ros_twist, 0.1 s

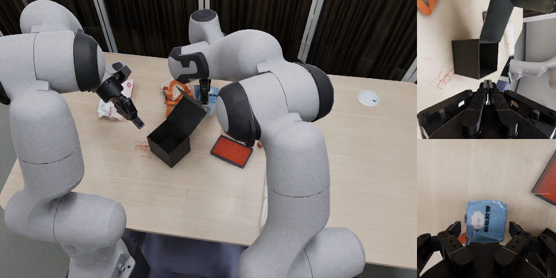R 585 66 93, 0 0 -100, -99 -15 0, 85. L 394 243 133, -43 -73 -53, -27 -46 85, 2. Camera -225 -111 1106, 52 11 -85, 19 -98 -1

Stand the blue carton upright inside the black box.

right_twist: {linear: {x: -0.001, y: 0.000, z: -0.027}, angular: {x: 0.00, y: 0.00, z: 0.00}}
right_gripper: {position: 0.085}
left_twist: {linear: {x: 0.000, y: 0.000, z: 0.000}, angular: {x: 0.00, y: 0.00, z: 0.00}}
left_gripper: {position: 0.000}
